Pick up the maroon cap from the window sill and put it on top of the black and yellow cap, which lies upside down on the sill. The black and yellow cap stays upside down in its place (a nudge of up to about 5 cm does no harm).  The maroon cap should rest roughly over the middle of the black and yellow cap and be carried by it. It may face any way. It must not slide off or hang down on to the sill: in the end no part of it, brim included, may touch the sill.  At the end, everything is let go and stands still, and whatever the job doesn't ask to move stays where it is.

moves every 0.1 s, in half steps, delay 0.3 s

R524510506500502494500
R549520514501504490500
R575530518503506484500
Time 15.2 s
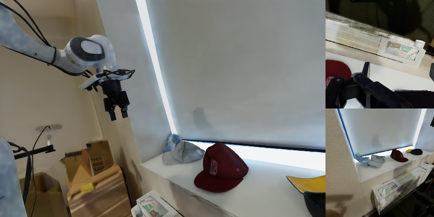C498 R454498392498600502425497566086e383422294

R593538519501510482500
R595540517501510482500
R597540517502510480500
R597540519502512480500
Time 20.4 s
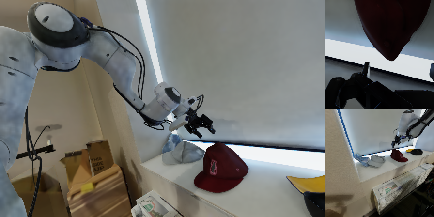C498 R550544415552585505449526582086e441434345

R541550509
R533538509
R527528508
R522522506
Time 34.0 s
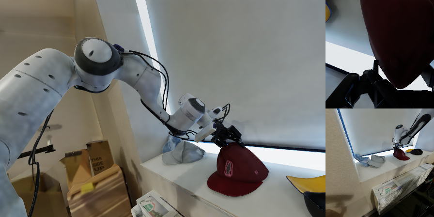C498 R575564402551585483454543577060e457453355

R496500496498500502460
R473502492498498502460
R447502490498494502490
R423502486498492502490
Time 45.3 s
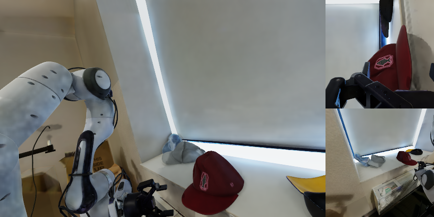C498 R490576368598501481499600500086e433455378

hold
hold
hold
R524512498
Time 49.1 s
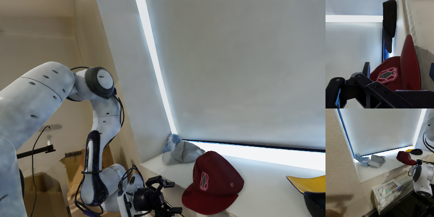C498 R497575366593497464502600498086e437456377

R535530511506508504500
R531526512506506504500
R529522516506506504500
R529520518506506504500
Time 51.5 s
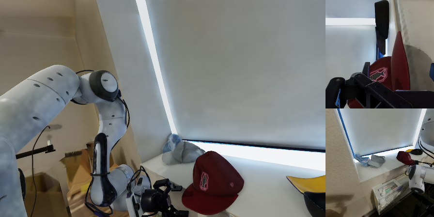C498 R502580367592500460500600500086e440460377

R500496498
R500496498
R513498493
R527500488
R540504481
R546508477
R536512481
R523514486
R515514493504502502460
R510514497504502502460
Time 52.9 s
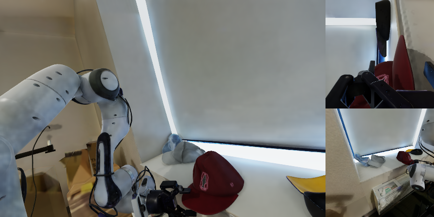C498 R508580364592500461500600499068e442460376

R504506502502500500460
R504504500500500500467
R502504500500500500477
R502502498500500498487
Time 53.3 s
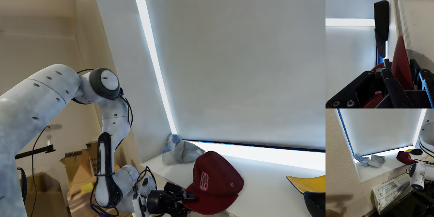C498 R508581364592500460500600500027e443460375

R498492500500500500493
R498480500500500500495
R496456500500500500495
R496434498500500500495
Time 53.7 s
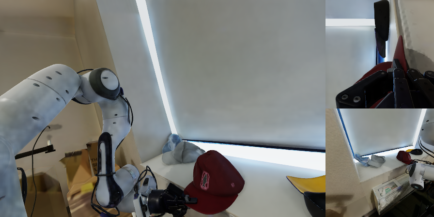C498 R509580364592500460500600500005e443460375

R494402498
R492376495
R490358493
R489350491
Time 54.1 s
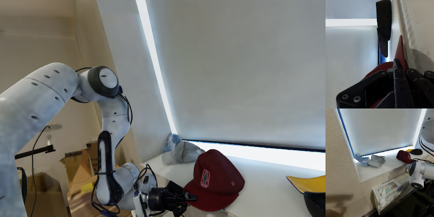C498 R510577364592500460501600501004e442457374

R485382489
R483420487
R481454487
R483474489
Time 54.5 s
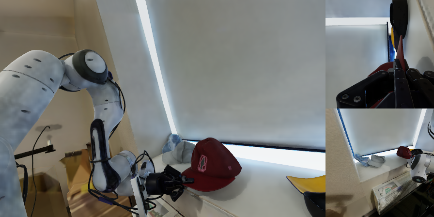C498 R511562365592499461501600501004e437446367

R485484491
R486484493
R488484493
R492484495
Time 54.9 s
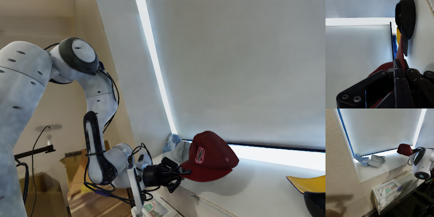C498 R510556364592500461500600501004e433439362

R494488496
R498492498
hold
hold
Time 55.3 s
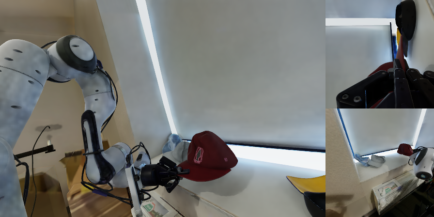C498 R509555364592500461500600500004e433438361

R500504500
R500504502
R500504502
R502504502
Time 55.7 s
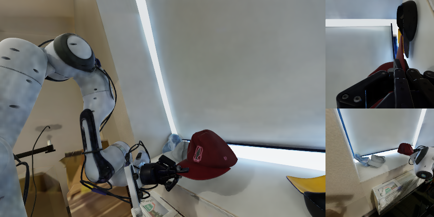C498 R508553364592500460500600500004e432437360

R502504502
R502504502
R502504502
R502504500
R525504484500508500496
R547506465500516500496
R570506449500522500496
R585508440500528500496
R582510444500526500496
R584510446500526500496
R582512448500526500496
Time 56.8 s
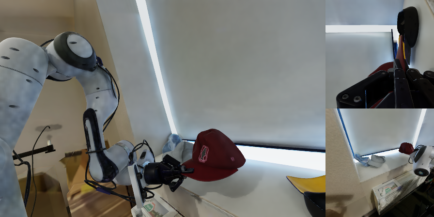C498 R513553359589500454500600500004e435437359

R578512450500524502496
R580512448500524502496
R582512448500526502496
R578510450500526500496
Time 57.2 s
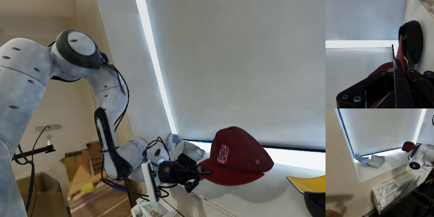C498 R525553349582500443500600500004e441440357

R582510448500526500496
R582512448500526500496
R580512450500524500496
R582512448500524500496
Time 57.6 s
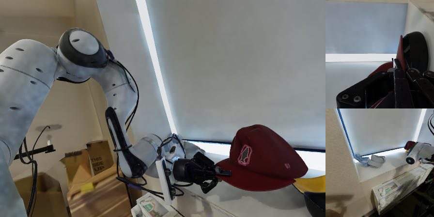C498 R535553341574500433500600500004e446443355

R584512448498526500496
R582512452498524500496
R584516452498524500496
R580518454500524500496
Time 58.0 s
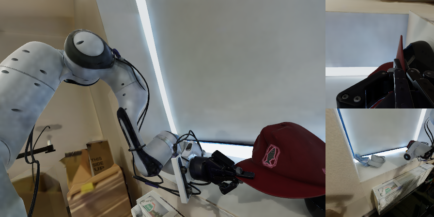C498 R546554332565501424500600501004e452447354

R567516465500518500496
R552530476500514500496
R537538487498508500496
R527542494
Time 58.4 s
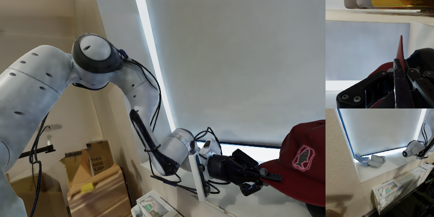C498 R556554324555501417500600501004e458453352

R520542500
R516536501
R514530501
R512524501
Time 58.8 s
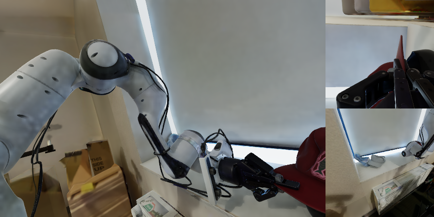C498 R560558321551501414499600501004e462458352

R508520501
R506522500
R504526502
R504530502
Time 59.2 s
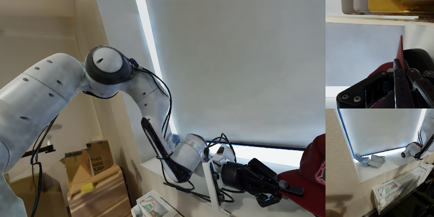C498 R561562321551501414499600500004e464461353

R502528502
R502528502
R502526502
R502526502
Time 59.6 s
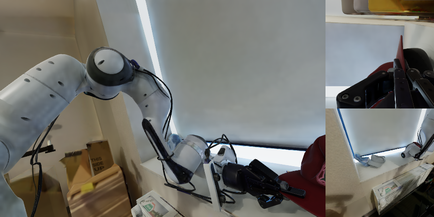C498 R562563321551500414499600500004e464462353

R502524502
R500524502
R500524502
R500522504
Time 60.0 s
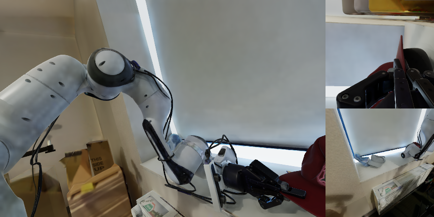C498 R562563321551500414499600499004e464463353

R500516504
R500512504
R500508502
R500506502
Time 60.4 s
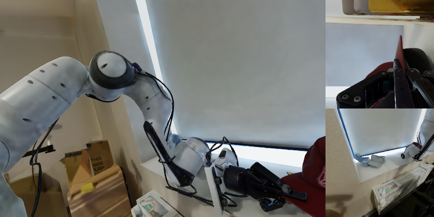C498 R562565321551499414501600499004e465465354

R500506502
R500506502
R500506502
R500506502
R500506502
R500506502
R500504502
R500504502
R500504502
R500504502
R500502502502500502514
R500498502502500502514
R500492502502500502526
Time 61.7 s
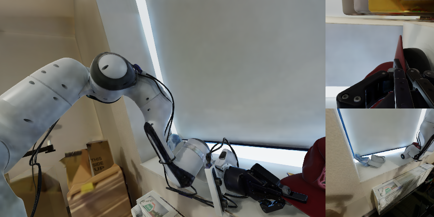C498 R562565321551499414501600499004e465465354

R500468496496502498517
R500464496496502498525
R500462498496502498519
R498464500494500498509
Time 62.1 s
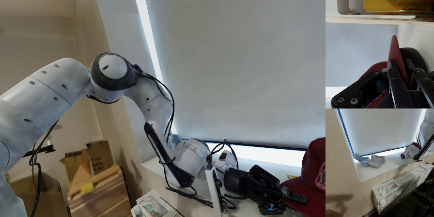C498 R562568322551502414499600502021e465466354

R496464498494500498500
R484464499494500498500
R470464500494500498500
R456464505494500498500
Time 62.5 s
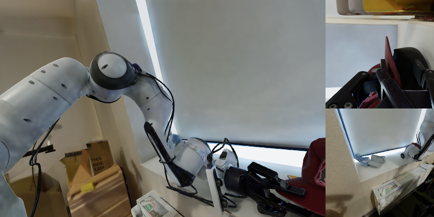C498 R562567322551503414499600503043e465465354

R441464508494500498500
R421462516494496498500
R404458521492492495500
R402450523492476495500
R406440521492464493500
R418432520494452494540
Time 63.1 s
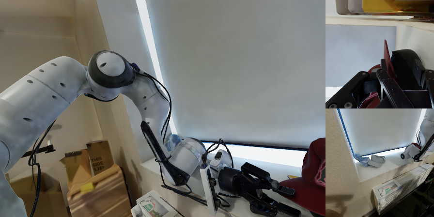C498 R557568324551504414498600503043e463462355

R429424515496446494540
R437418513496442494540
R443412514499442492531
R447410516499444492521
